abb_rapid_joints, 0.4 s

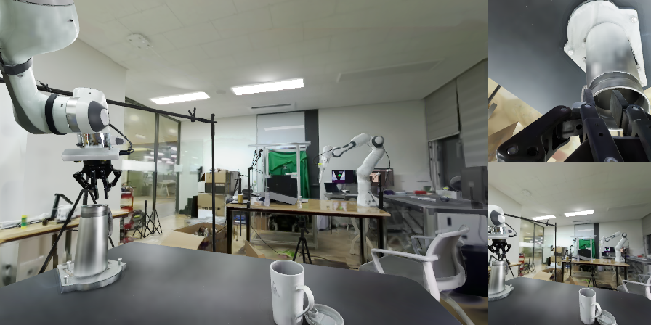R joints 30 14 11 -117 -7 148 -4, 505 431 292, 25 17 -95, -75 66 -8, 20. Camera 88 -305 353, 90 42 8, 42 -91 0
MoveAbsJ [29.8,14.0,11.3,-117.1,-7.1,148.4,-3.9], vmax, fine, tool0;
g_MoveTo 20.2;

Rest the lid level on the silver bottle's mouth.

MoveAbsJ [16.2,5.9,10.9,-131.2,9.2,153.8,-36.4], vmax, fine, tool0;
g_MoveTo 19.8;
